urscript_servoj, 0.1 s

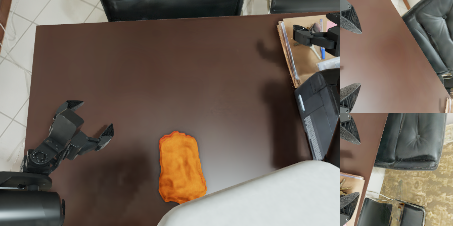R joints -21 -9 -12 -112 34 65 59, 595 -337 205, 79 20 -58, 27 -96 4, 92. L joints 26 26 10 -138 -8 45 -39, 400 247 107, 68 -38 -63, -62 -75 -22, 92. Camera 154 64 852, 30 -2 -95, -6 -100 0
servoj([-0.3739, -0.1574, -0.2040, -1.9475, 0.5928, 1.1431, 1.0379]) # right
rq_move(0) # right
servoj([0.4621, 0.4601, 0.1674, -2.4022, -0.1352, 0.7784, -0.6843]) # left
rq_move(0) # left

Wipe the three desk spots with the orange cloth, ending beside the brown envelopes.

servoj([0.5517, 0.5145, -0.0587, -2.4350, -0.0989, 0.7214, -0.4696]) # left
